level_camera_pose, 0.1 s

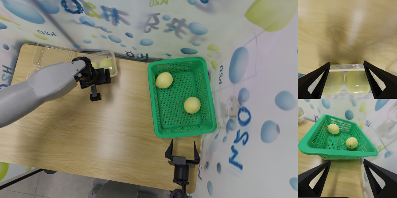R 149 735 -89, 16 36 92, 95 -29 -5, 89. L -239 798 195, 0 100 1, -98 0 -18, 90. Camera 842, 0 99 14, 100 0 0
R537684228516536592595471495089 L440700299500600501402500482090

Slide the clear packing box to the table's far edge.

L440699299500600501402500482090
